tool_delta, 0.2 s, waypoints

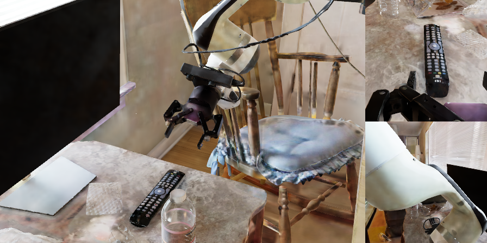R -2 606 976, -42 50 -76, -89 -10 43, 88. Camera 702, 0 49 87, 100 0 0

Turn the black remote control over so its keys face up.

done
